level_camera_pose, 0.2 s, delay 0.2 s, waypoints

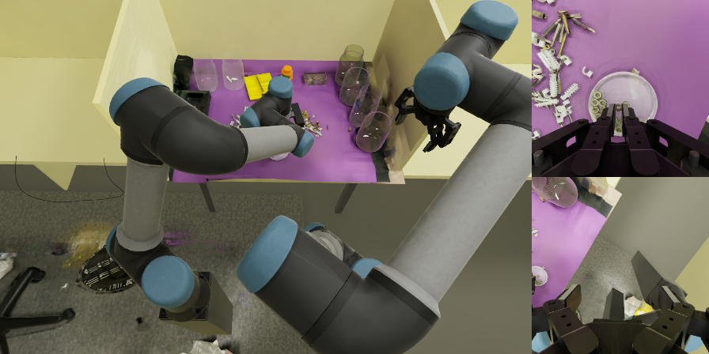R 350 592 448, -1 100 -3, 51 -2 -86, 85. L 49 972 696, 0 100 0, 20 0 -98, 8. Camera 1017, 1 87 49, 100 -1 0
R588648362499600497551498414085 L512743424500600500520500402008

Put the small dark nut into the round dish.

L512745424500600500521500402000
